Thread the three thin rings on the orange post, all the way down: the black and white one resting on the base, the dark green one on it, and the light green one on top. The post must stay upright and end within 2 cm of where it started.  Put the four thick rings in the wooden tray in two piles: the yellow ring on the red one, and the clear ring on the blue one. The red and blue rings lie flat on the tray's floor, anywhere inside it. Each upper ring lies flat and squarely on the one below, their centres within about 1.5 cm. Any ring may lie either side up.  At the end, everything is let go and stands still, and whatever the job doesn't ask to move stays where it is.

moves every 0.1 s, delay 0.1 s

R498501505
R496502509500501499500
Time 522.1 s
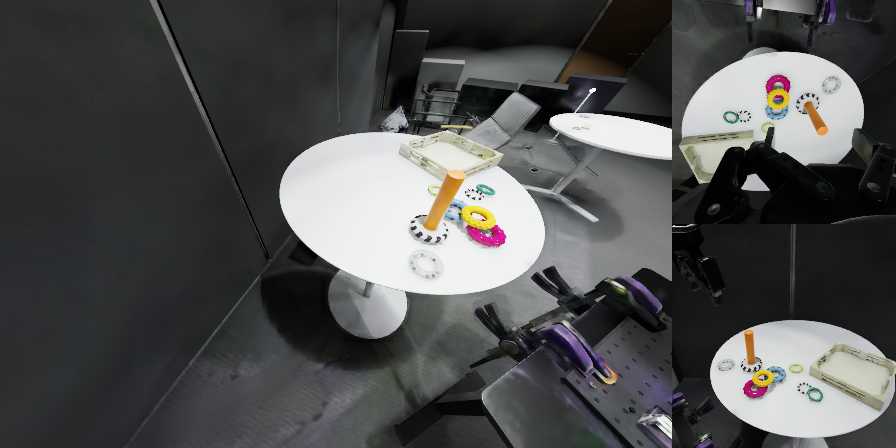C546 R626508319469594514415480451088e671451192

R491509519499501498491
R487516528498502496491
R484526532497502495478
R484532534497503494485
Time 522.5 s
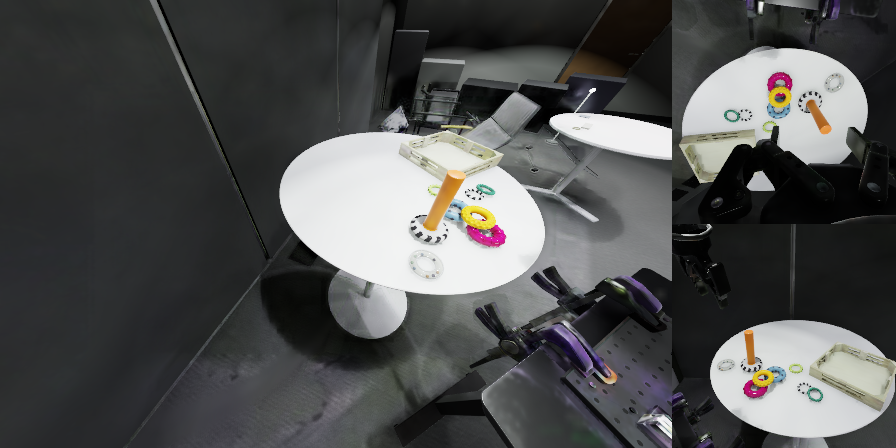C546 R624511323471595514415481451077e670448196

R485536532496503494472
R487538530496503494483
R488539527497503494483
R489540526497504494491
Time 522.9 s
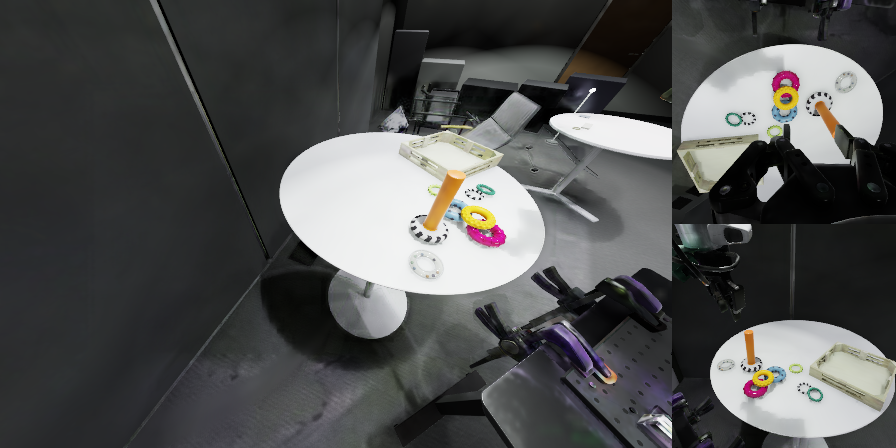C546 R620522331476596512413484453051e665441208

R489541524497504494500
R490542522497503495500
R490543521497503495500
R491544520497503495500
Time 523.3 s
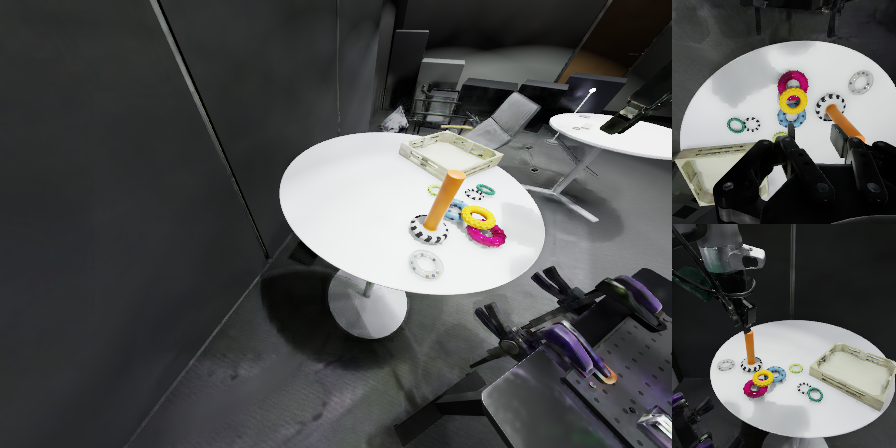C546 R618534337481598509411487456046e660435220

R490545519497504495500
R490545519497504495500
R490545519497503495500
R489545520497503495500
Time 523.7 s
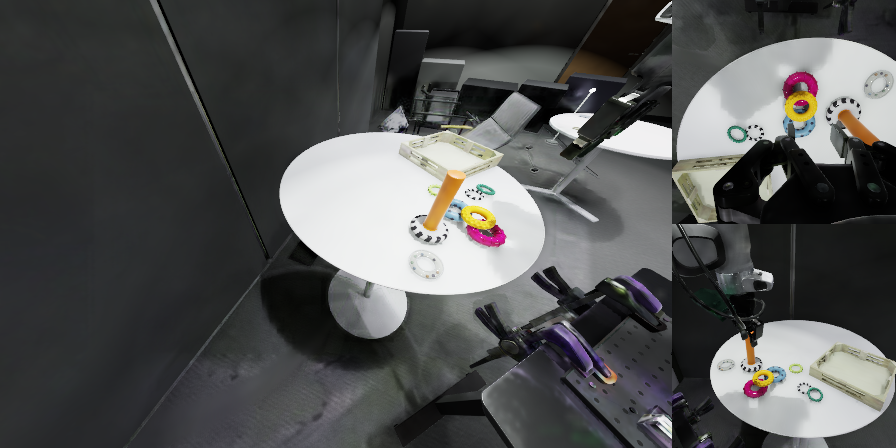C546 R616548341486599507410491458046e653432232

R489544520497503495500
R488545521497504495500
R488545521497504496500
R488546521497504496500
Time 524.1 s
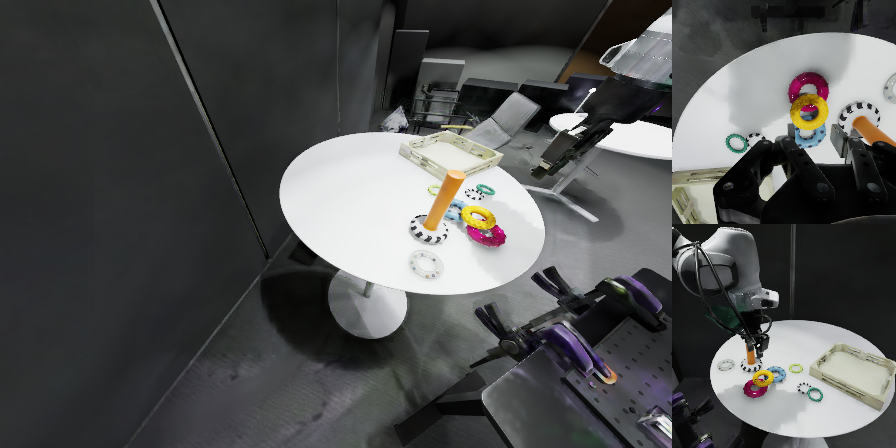C546 R615561345492600505409495460046e646432246

R489547521497504496500
R489545520497503496500
R490534516498503497500
R491529514498503498500
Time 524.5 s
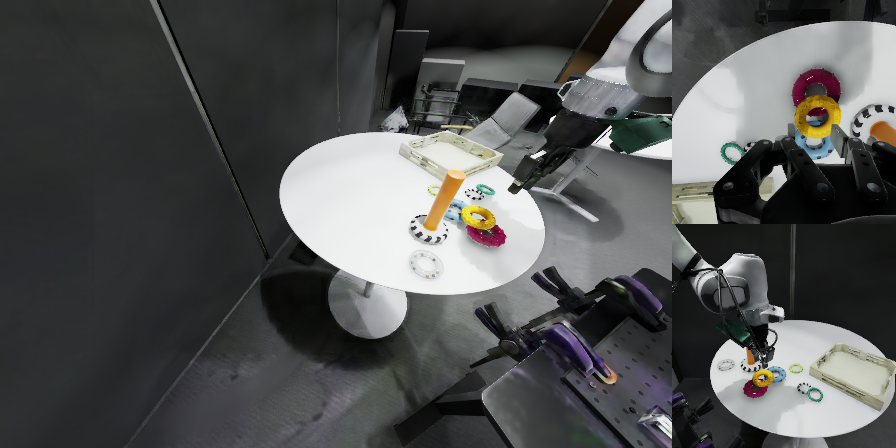C546 R613576350498600502408498461046e637435260

R491525513499503499500
R492522512499503499500
R492519510
R493515508
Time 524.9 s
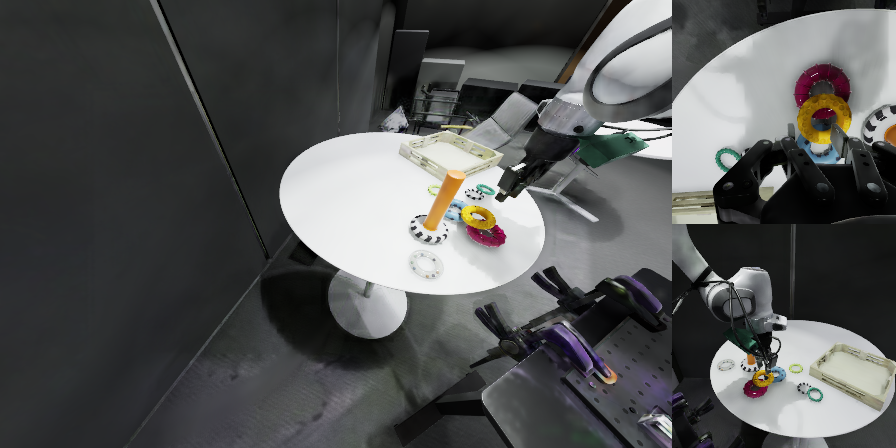C546 R612582352499600501407500462046e633438267

R493512507
R494510506
R494510505
R494510505499502500500
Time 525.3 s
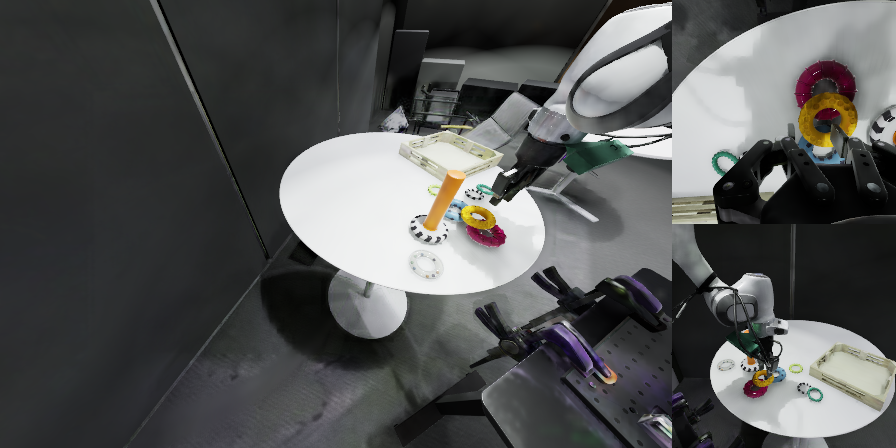C546 R612586353500600501407500463046e631439271

R494510505
R494509505
R494507505
R495504504
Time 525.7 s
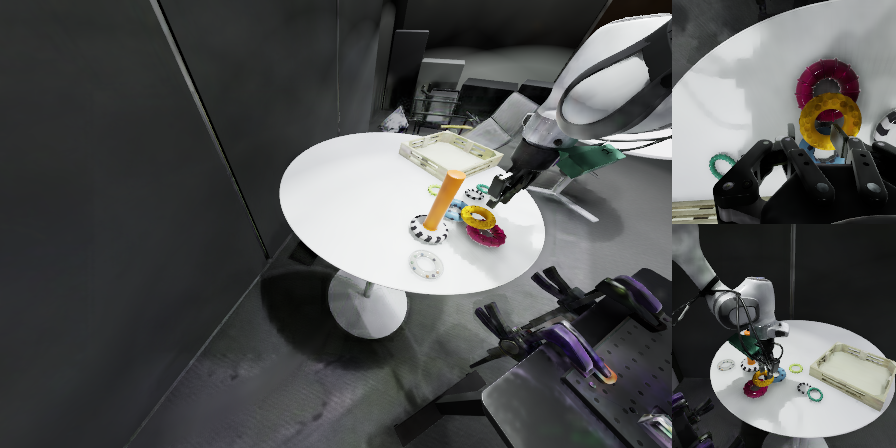C546 R612588353501600500407501463046e630441273

R495502503
R495500503
R495500503
R495500502
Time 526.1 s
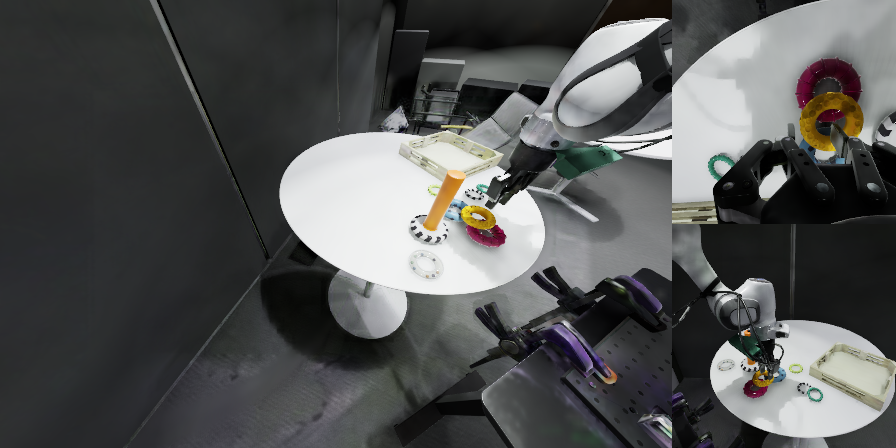C546 R611589354501600500407501463046e629441274

R496500502
R497501501
hold
hold
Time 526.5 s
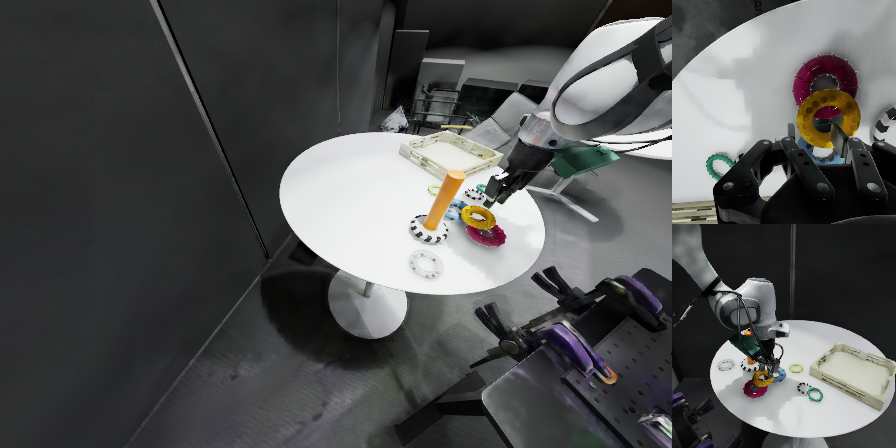C546 R610589354500600500407500464046e629441274

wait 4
R502503500
R502506500
R503514500
R504519500
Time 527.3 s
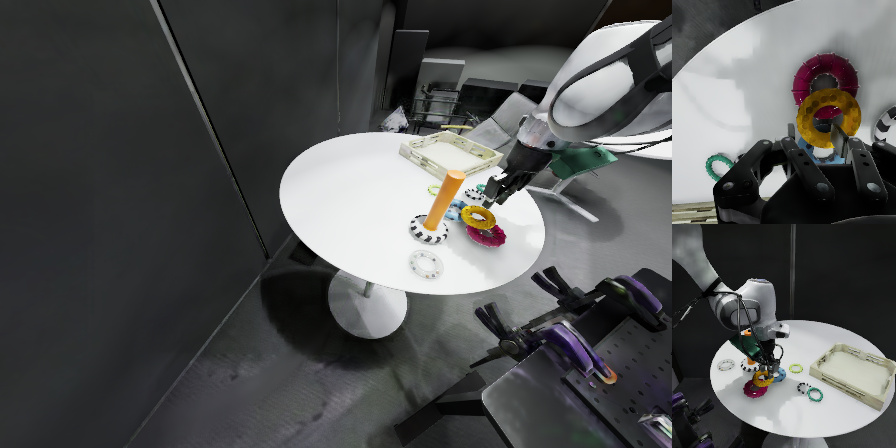C546 R610590354500600500406500465046e628442275

R504521500
R504516500
R503514501
R502511502
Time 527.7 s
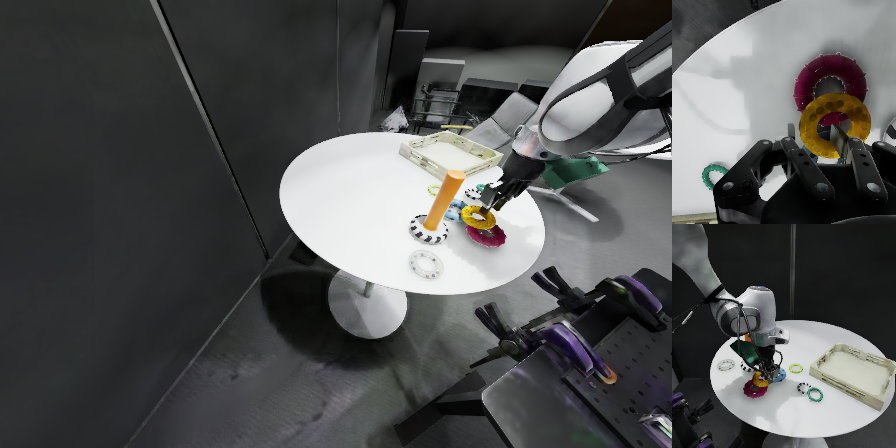C546 R611595354501600500406501466046e627444278

R502510502
R502509502
R502510501
R502510501
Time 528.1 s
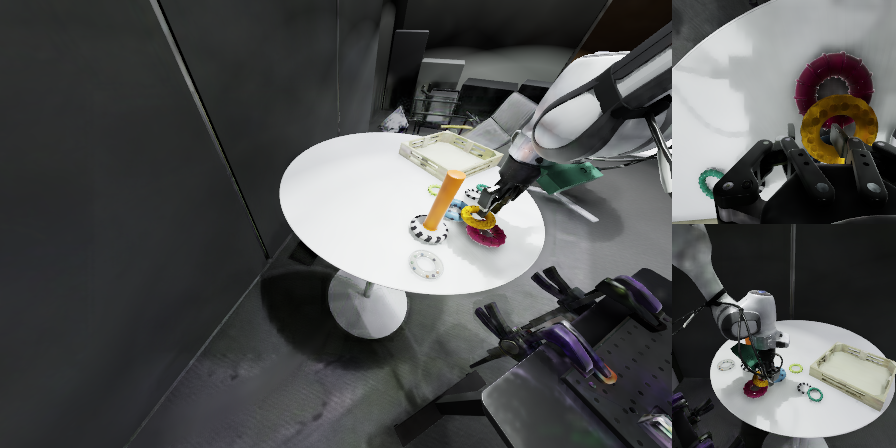C546 R611598354501600500406501467046e626446280

R502508501
R501505501
R501502501
hold
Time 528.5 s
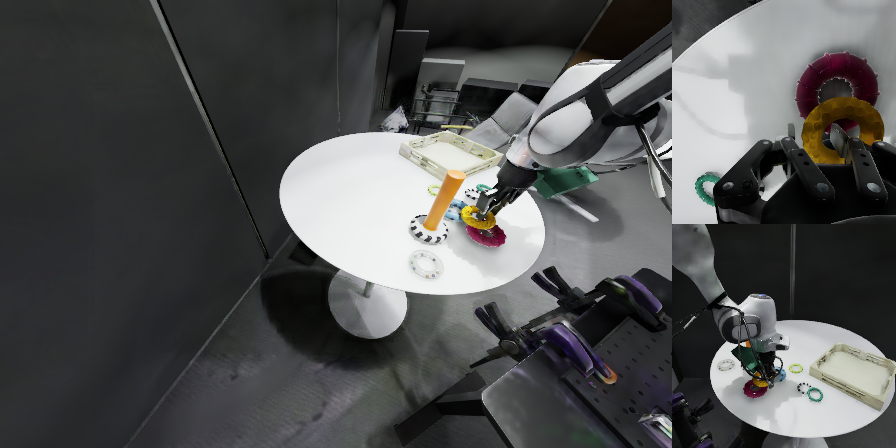C546 R611601354501600500406501467046e625447282

hold
hold
hold
R501500500500498500460
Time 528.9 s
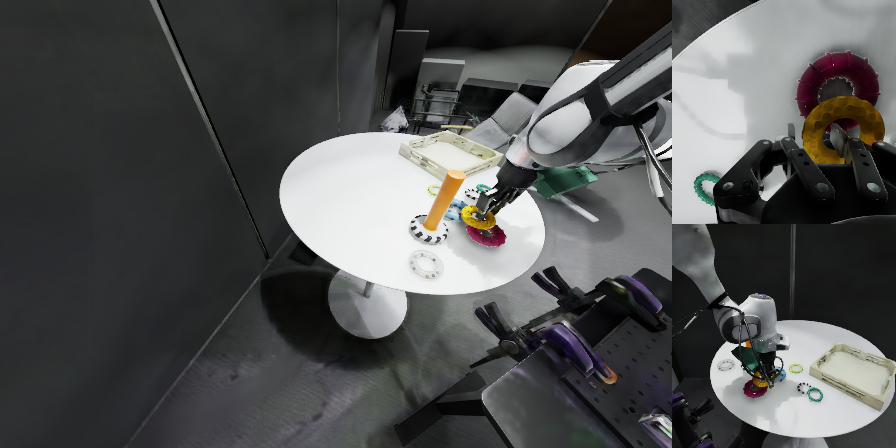C546 R611601354500600500406500465046e625447282

R501500500500499500460
R500500500500500500460
R500500500500500500467
R500500500500500500476
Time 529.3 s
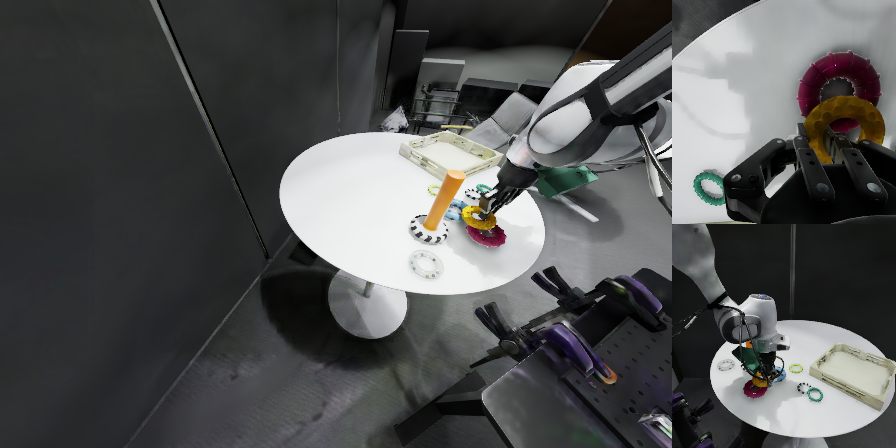C546 R611601354500600500407500464022e625447282

R500500500500500500481
R500500500500500500482
R500500500500500500482
R500497499500500500482
R501494498
R501486496
R502478494
R506471486
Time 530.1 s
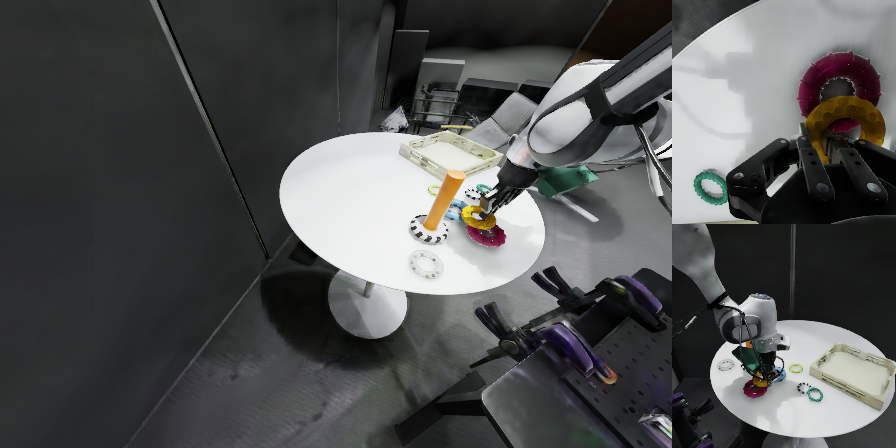C546 R611600355500600500407500464018e626446281

R510467477
R514478471499501499490
R515488469
R514498471
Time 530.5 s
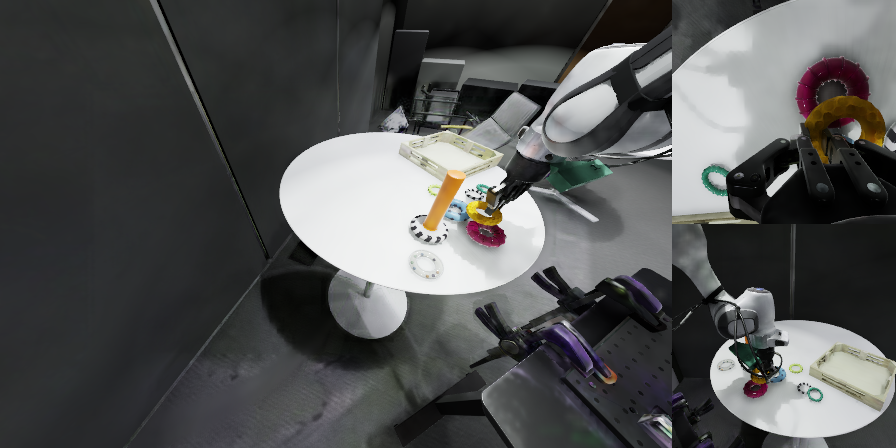C546 R612595352499600501406499465018e628443277

R512503476
R509501484
R506501489
R504502493
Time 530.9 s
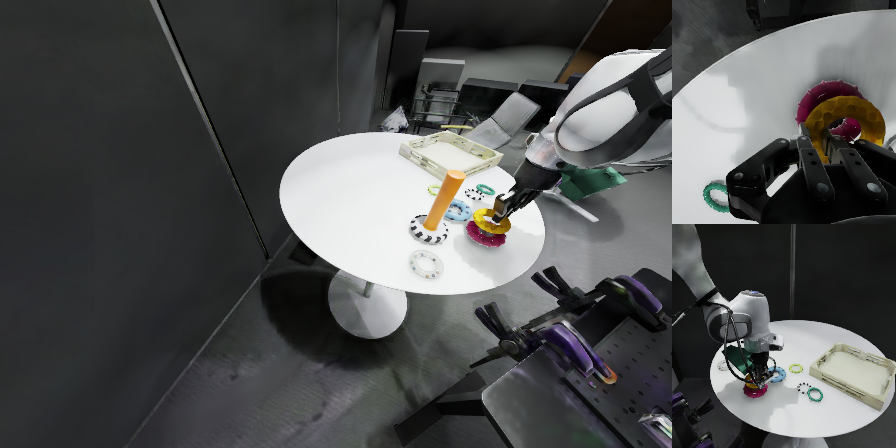C546 R615597346500600499406499465018e629442276

R504503494
R503506495
R503508495
R502508495
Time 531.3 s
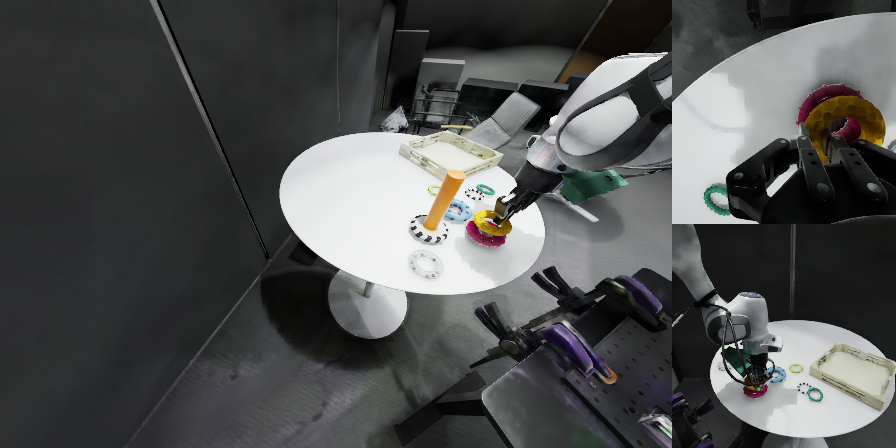C546 R615598346500600500406500465018e629442276

R502506496
R501503496
R501501497
R500500497
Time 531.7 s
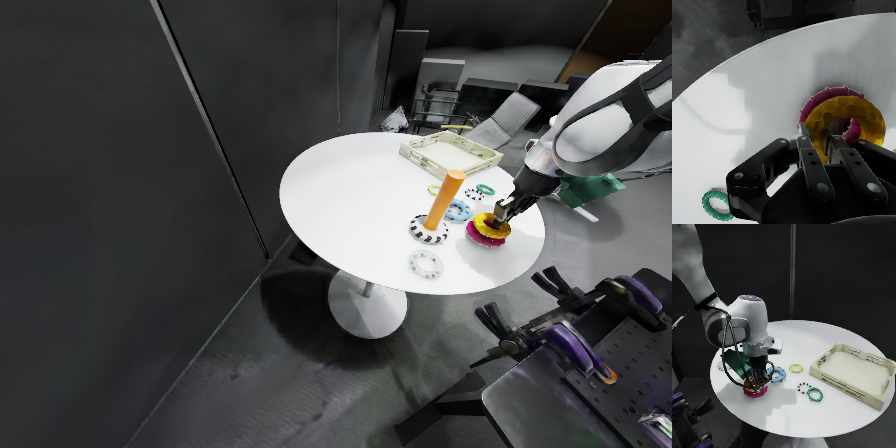C546 R616600345500600500406500465018e628443277

R500500497
R500500497
R500499497
R500499498
hold
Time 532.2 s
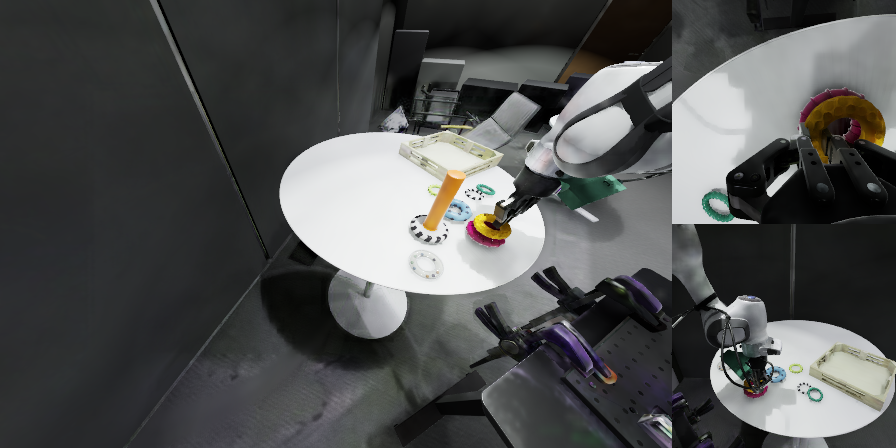C546 R616600345501600500406500465018e628443277

hold
R499498500
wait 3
R501498500
R501498500
R501498500500501500534
R501498500500501500534
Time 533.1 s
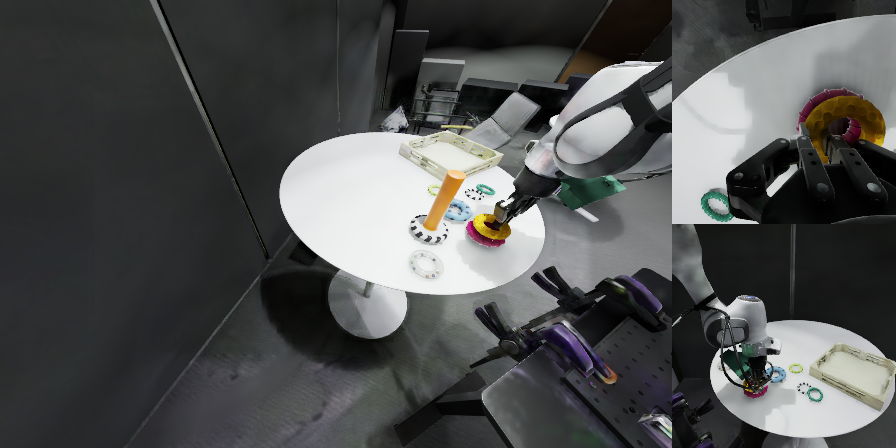C546 R615600345500600500406500465018e628443277

R502503500500501500533
R502508499500501500524
R502512500500501500515
R501515500500500500505
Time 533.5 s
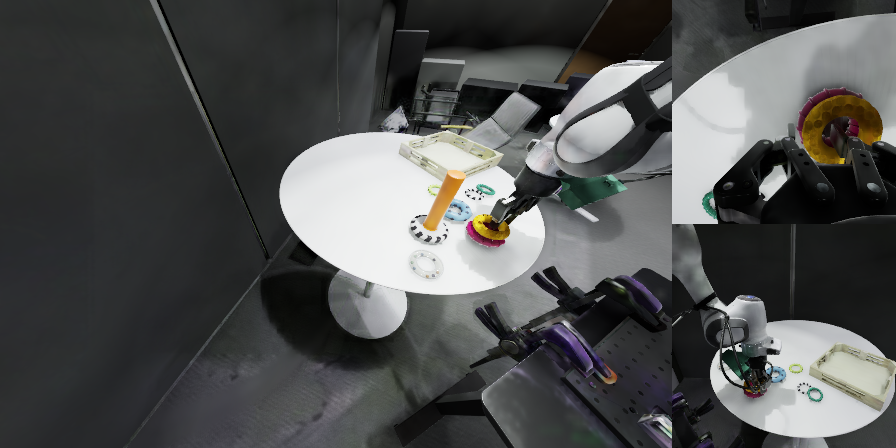C546 R616600345500600500406500466049e628443277

R501518501
R500519502
R500520503
R500520503
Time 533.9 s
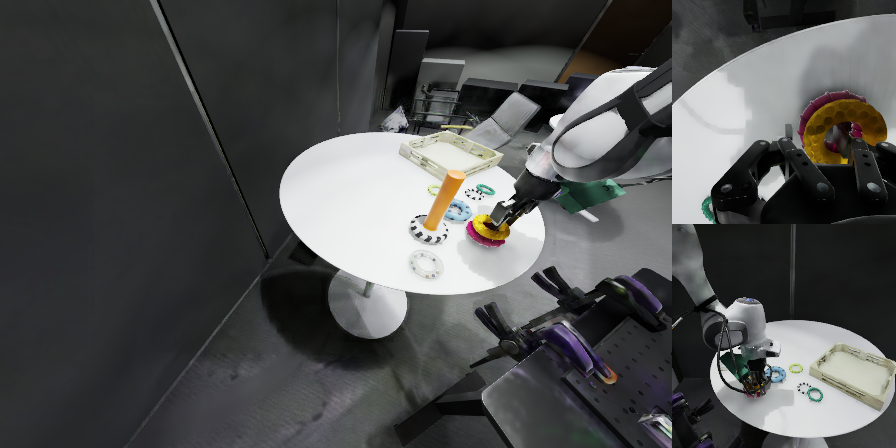C546 R616602344500600501406500466051e627444278

R499518504
R499515505
R498512505
R498510506
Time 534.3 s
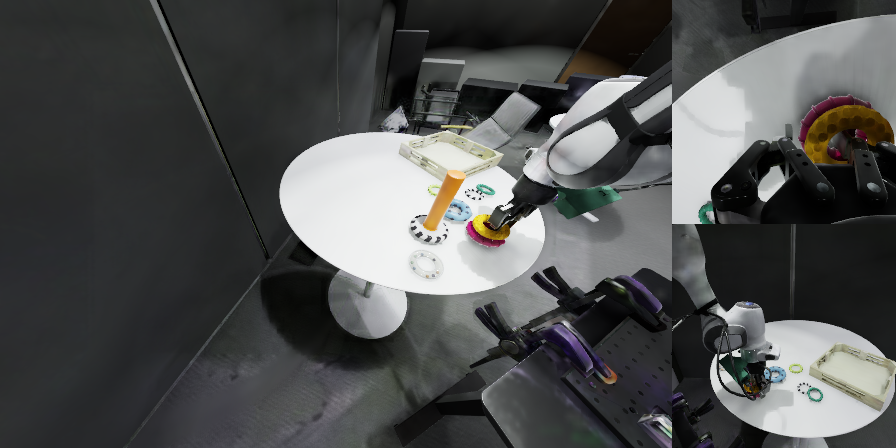C546 R616604344500600500406500466051e626445280

R498509506
R498509506
R499509505
R499507504499500500460
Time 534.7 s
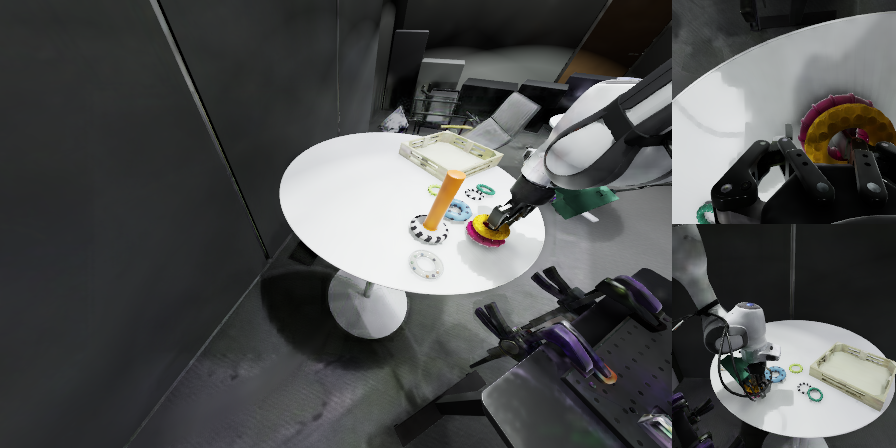C546 R616605345500600500406500466051e626446282

R500505502500500500460
R499502501500500500460
R500500500500500500462
R500499499500500500469
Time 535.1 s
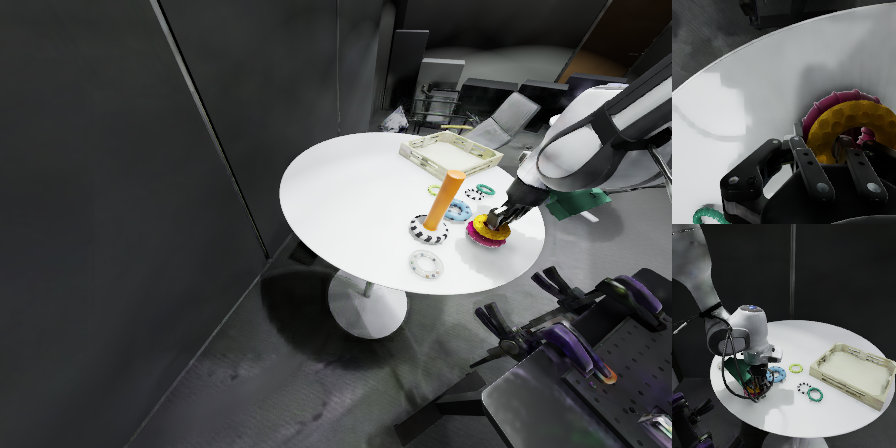C546 R616607345500600500406500466031e626447283

R500499499500500500470
R500499499500500500470
R500499499
R500499499
R500499499
R500499498
R500499498
R500499499
R500499498
R500499498
R500495498
R500491498
R501481503
R501471507
R503458519499502500490
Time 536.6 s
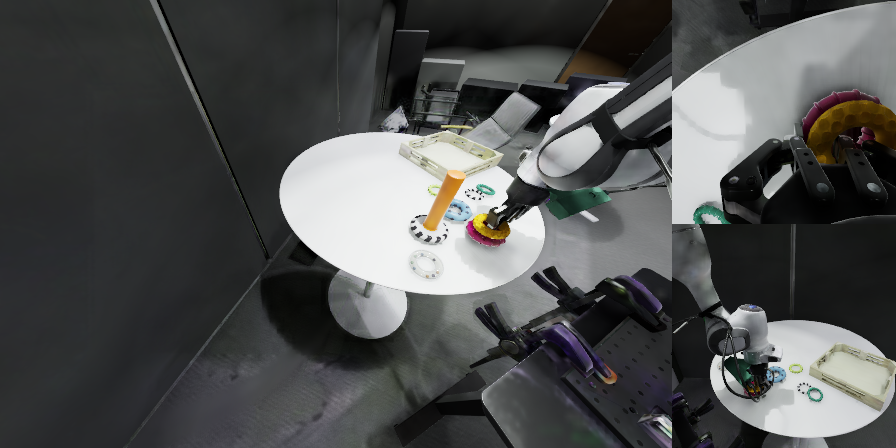C546 R616606346500600501406500466031e626447282

R504449529
R505443542499503499490
R506442549500504498490
R507450549499505498490
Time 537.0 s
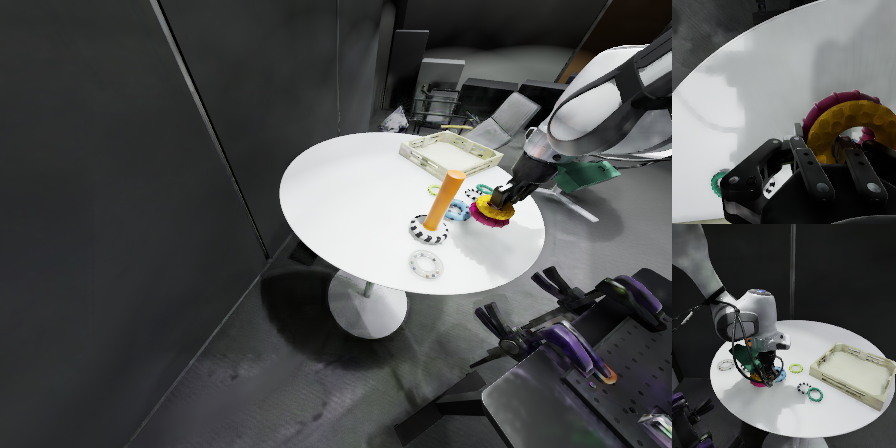C546 R616594355498600501406498467031e629443278

R507459546499505497490
R508470545499504497490
R510476545499504496490
R511483548498504496490
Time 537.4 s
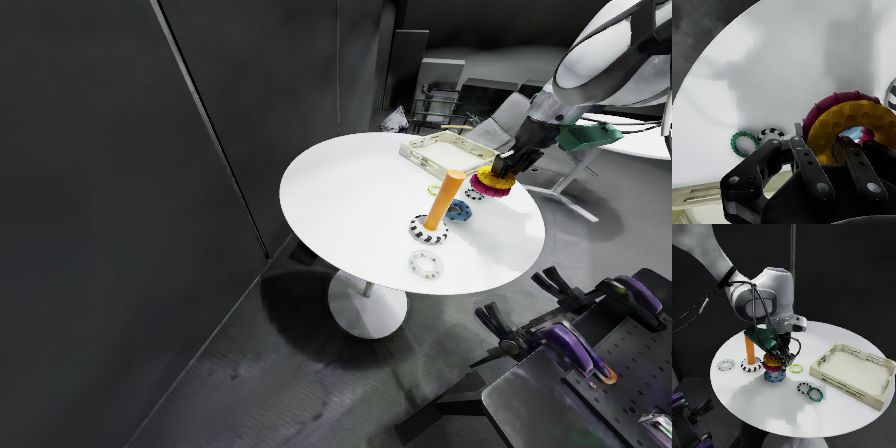C546 R616581368496600502405497470031e631442276

R512489551498504496490
R513495554498504495490
R512500556498505495490
R511504557498505496490
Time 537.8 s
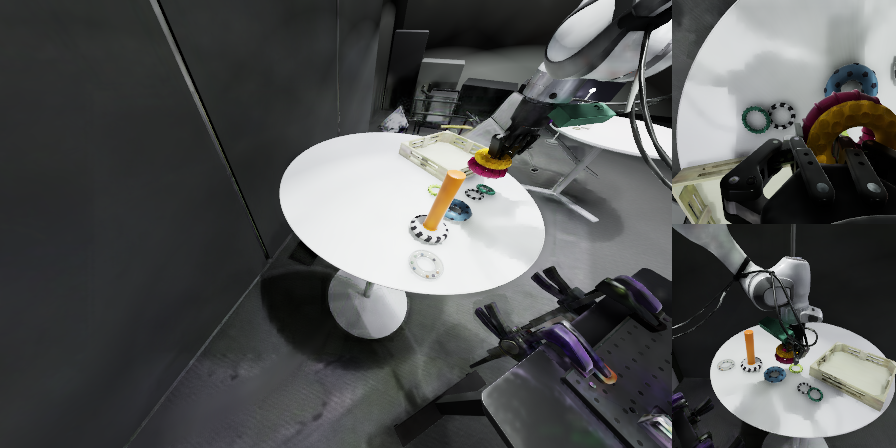C546 R617575382497600502404497473031e630446282

R510507558498505496490
R510509558498505497490
R508511558498505497490
R507513557498505498490
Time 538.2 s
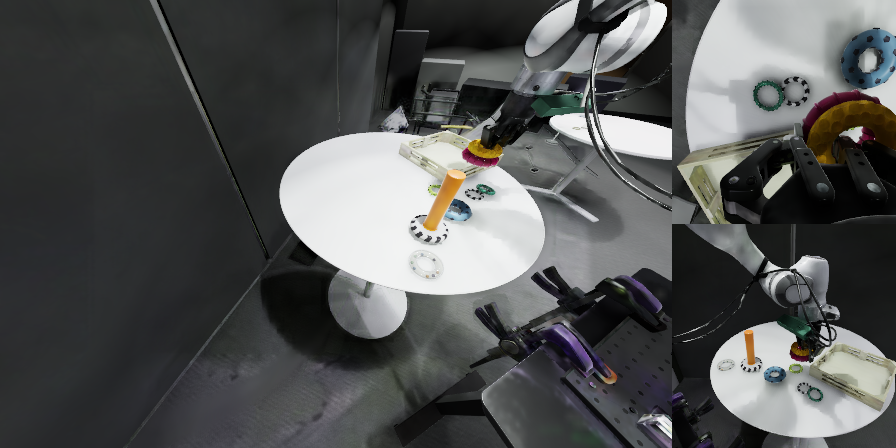C546 R620575395498600502403499475031e629452290

R506515557498505498490
R505518557498505498490
R505520557498505498490
R504523556498505498490
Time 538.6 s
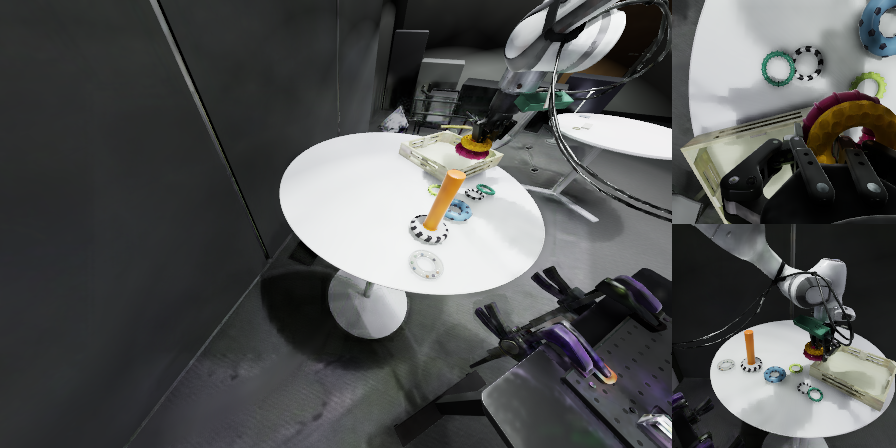C546 R621578409499600501403499478031e628462300

R504524553498505499490
R503521541499505499490
R503521536499505499490
R502520530499504499490
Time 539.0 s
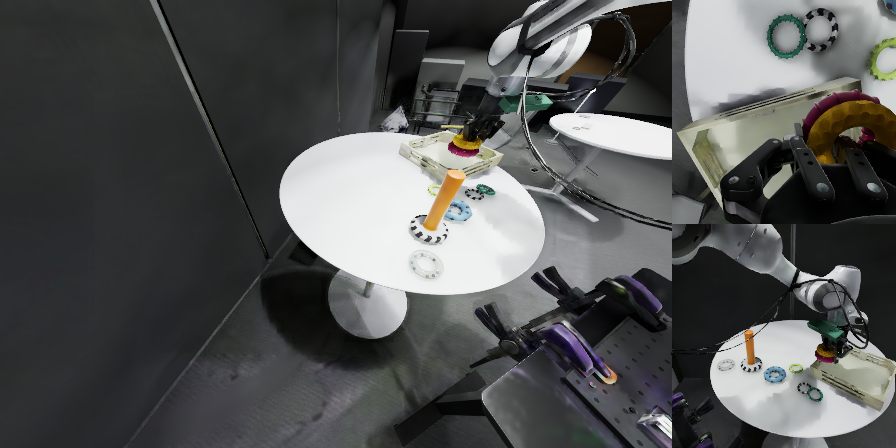C546 R623583421499600501402499480031e628474308

R501518527499504499490
R501516524499504499490
R501514519499503499490
R502513515498503499490
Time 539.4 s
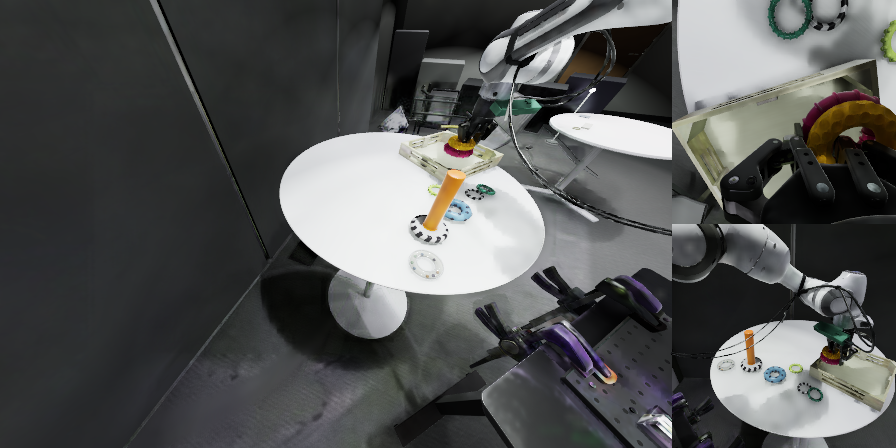C546 R623587428499600501402499481031e629483313

R502513512498503499490
R502513510499503499490
R501514509499503499490
R501514508499503498490
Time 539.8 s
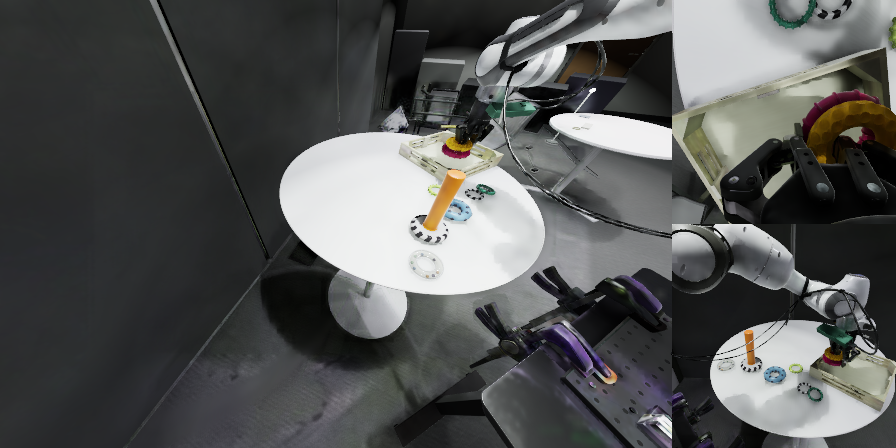C546 R623589431499600501402499482031e630488315

R501513507499503498490
R502510505499503499490
R502507504499503499490
R503505503498503499490
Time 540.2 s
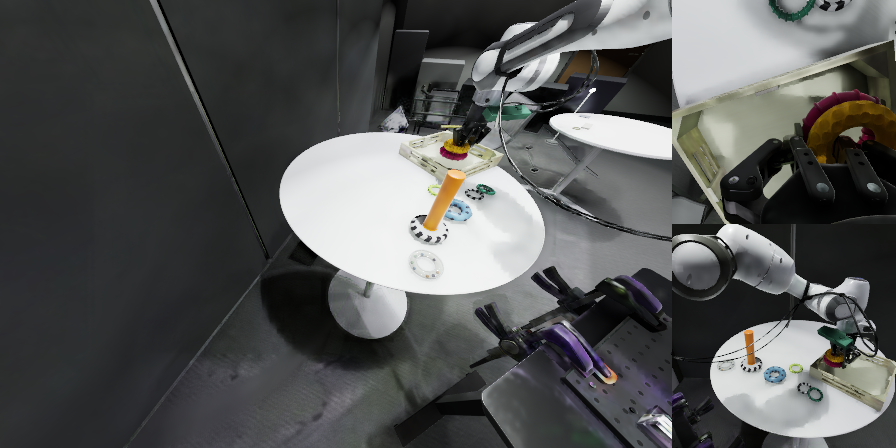C546 R623592432499600501402499482031e630491316

R502504502498503499490
R502504501499503499490
R501505501499503499490
R501504501
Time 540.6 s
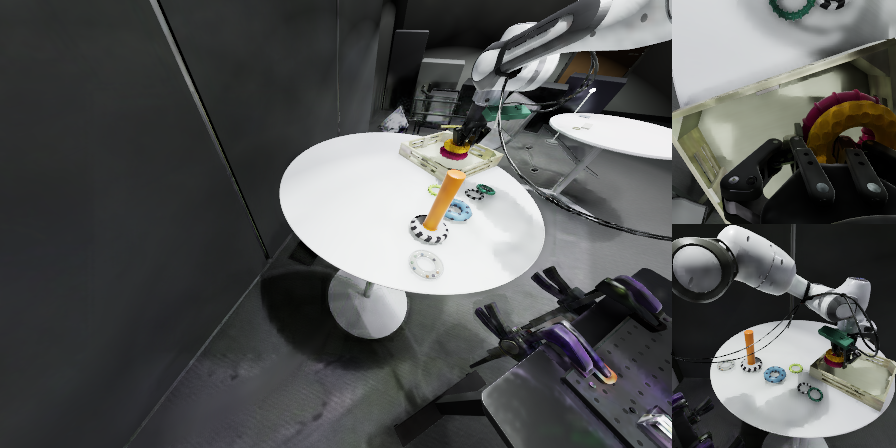C546 R623592432499600501401499483031e631492316

R501503501
R502502501
R502500501
R502499500
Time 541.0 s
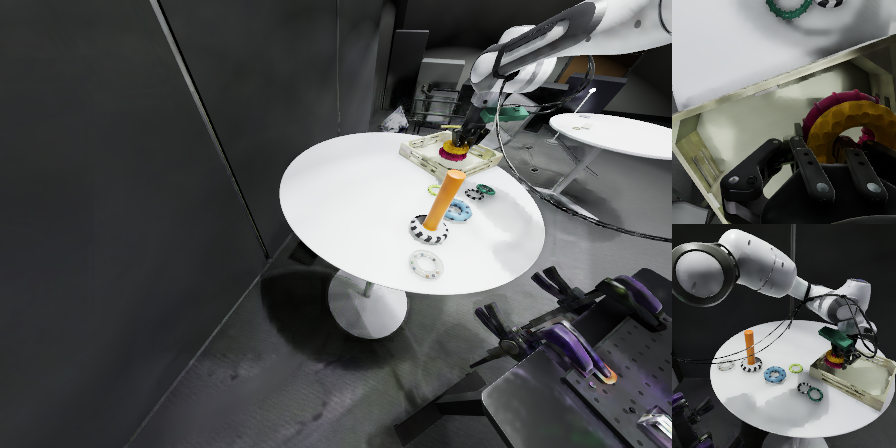C546 R623593433499600500401499485031e631494317

R501499499
hold
hold
R501499499
R502499499
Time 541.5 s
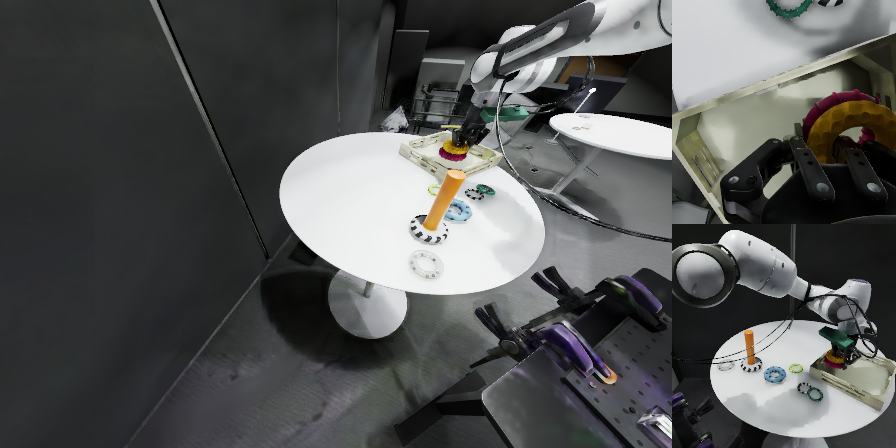C546 R623593433499600500401499485031e631494317

hold
hold
hold
hold
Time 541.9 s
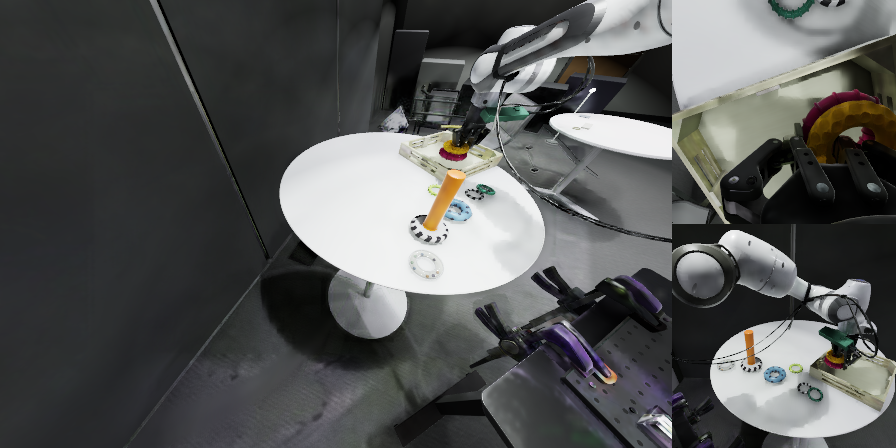C546 R623593433500600500401500485031e631494317

R501503499
R503507499
R504515500
R505522500
R504525501
R503521503
R501518505
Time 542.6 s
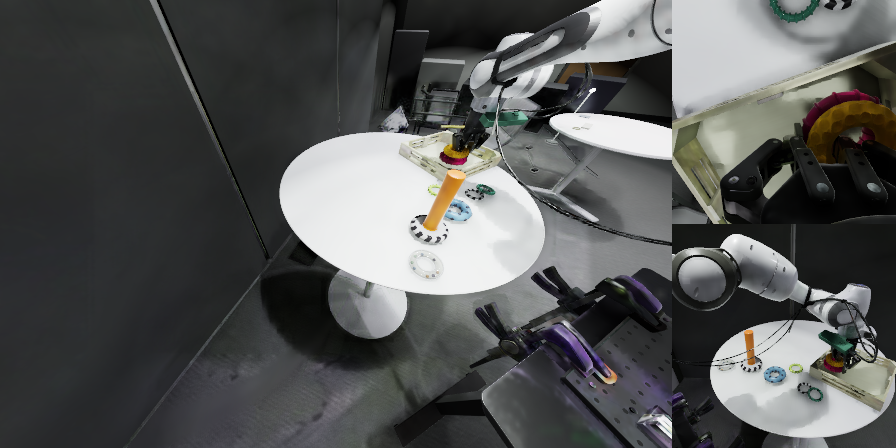C546 R625598431500600498401500485031e631496318

R500515507
R500513508
R500513508
R500511508
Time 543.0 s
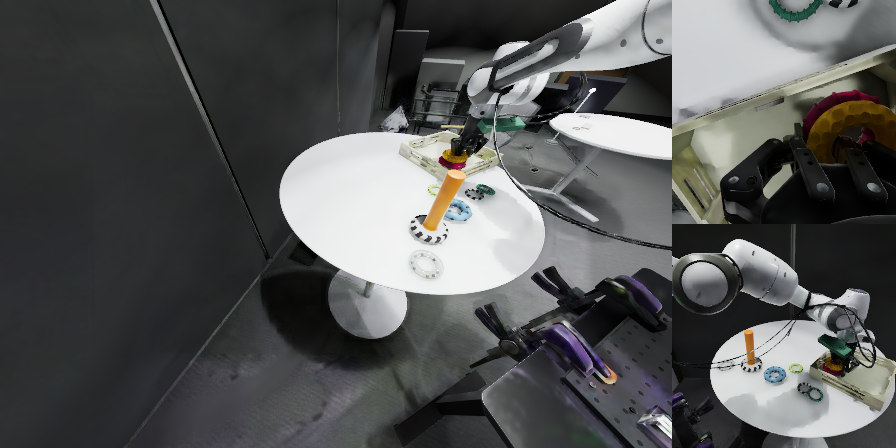C546 R625601431500600498401500485031e631498318

R500512508
R500512508
R499511509
R499509509
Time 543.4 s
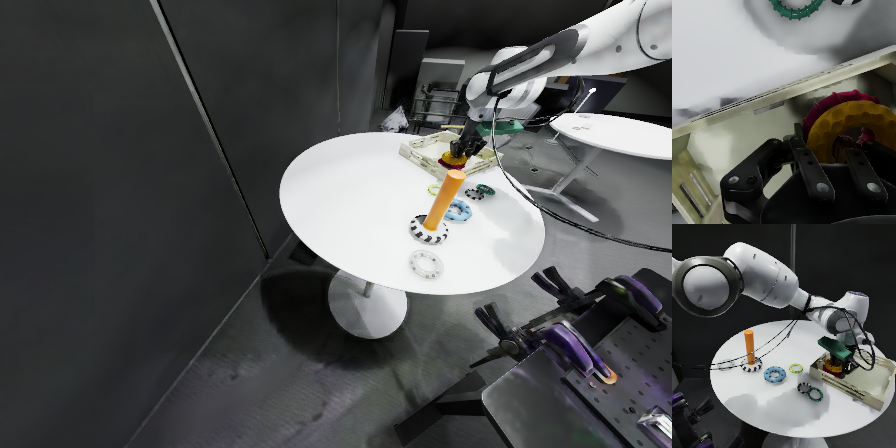C546 R625603431500600498401500485031e631499318

R499507509
R500505509
R500504508
R500504507
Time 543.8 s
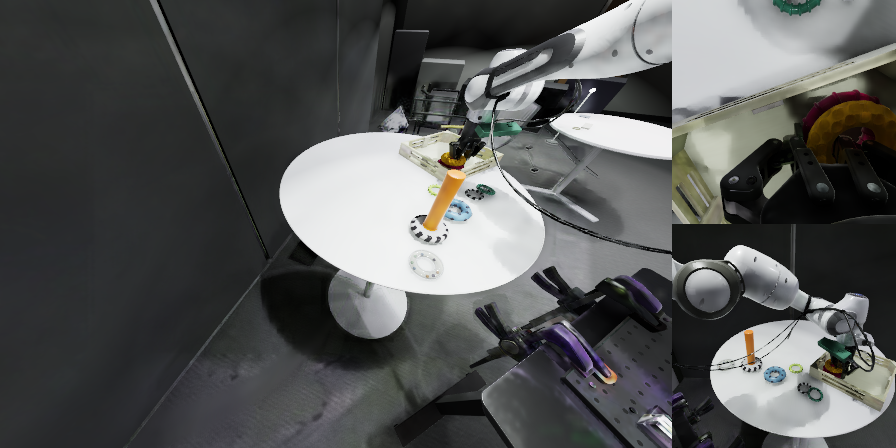C546 R625605431500600498401500485031e631500318

R500503504
R499502502
hold
hold
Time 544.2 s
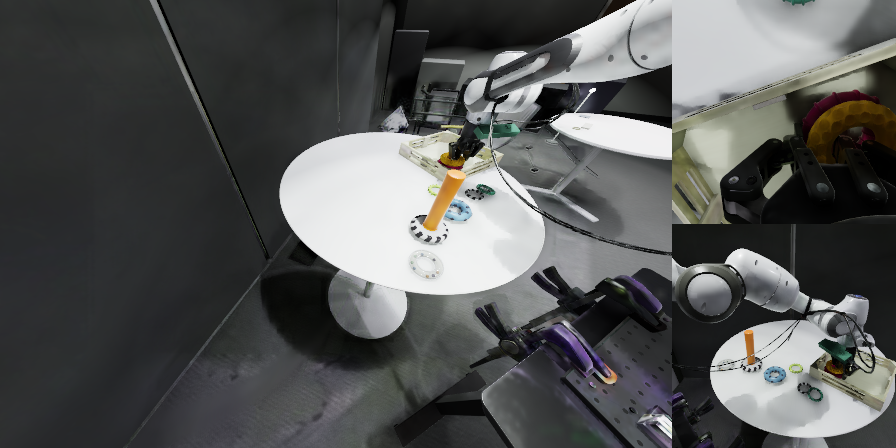C546 R625606433500600500401500485031e632502319

hold
hold
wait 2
R500499499500499500520
R500499499500499500520
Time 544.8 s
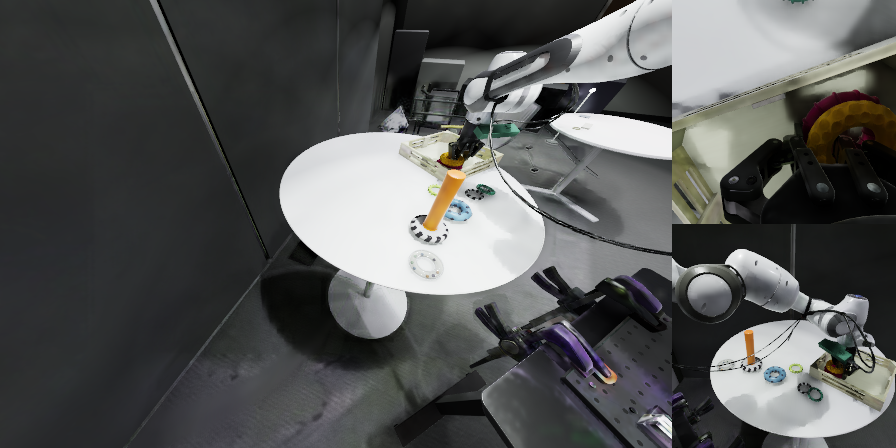C546 R625606433500600500401500485031e632502319

R500494496500499500520
R500489492499500500514
R500474491
R501460490
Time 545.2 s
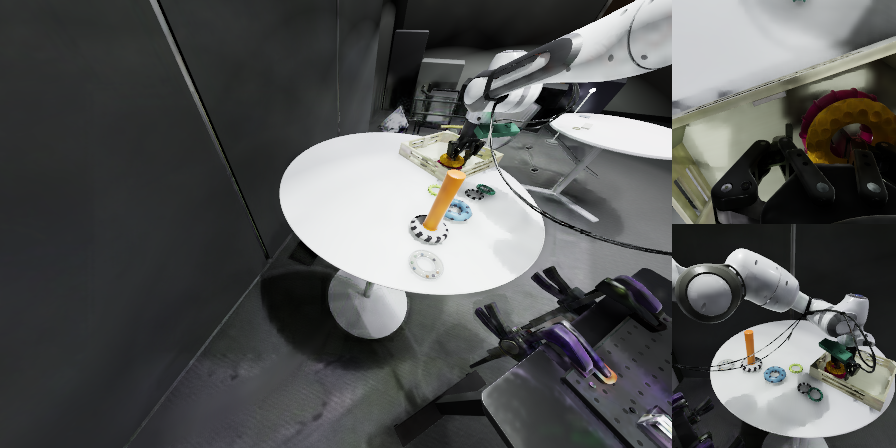C546 R625605434500600501401500484051e632501318

R500441491
R500427491498499500500
R501418489497498499500
R504415487497498498500
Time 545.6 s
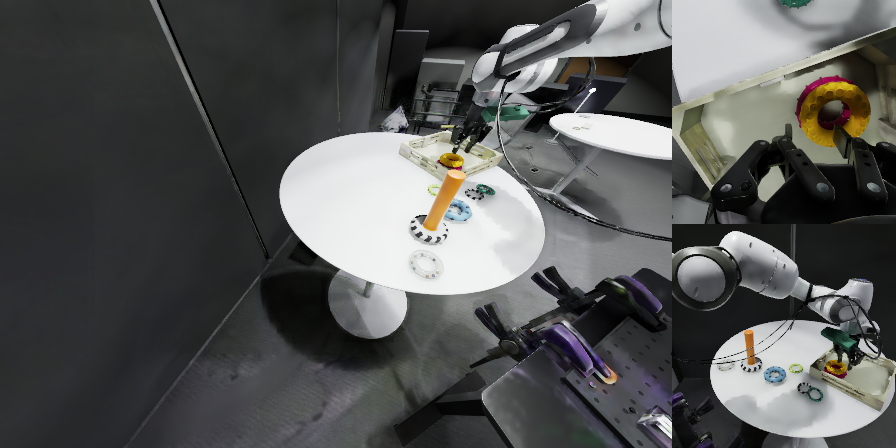C546 R624589436498600503401499484051e632494317

R504418482497498497495
R502422478497498497495
R493435463497498497500
R485445449496498496500
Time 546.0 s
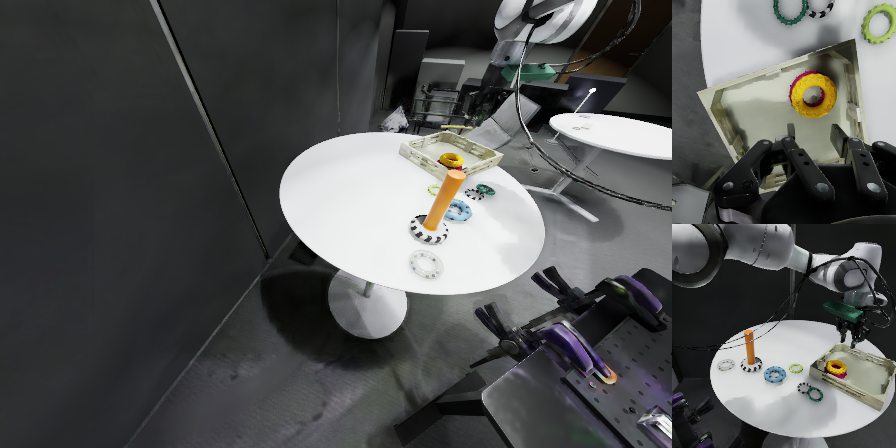C546 R622564435497600503402497482046e632482313

R481462440496499496500
R481473436496499496500
R485481437497501496500
R488487440498502496500
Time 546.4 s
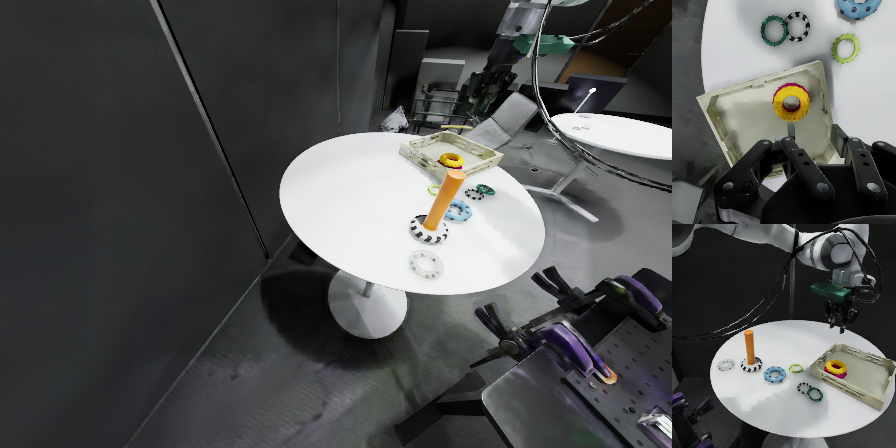C546 R613552424497600501403497478046e629468305

R488489441499502497500
R488490442499502497500
R488491442500502497500
R487492442500502497500
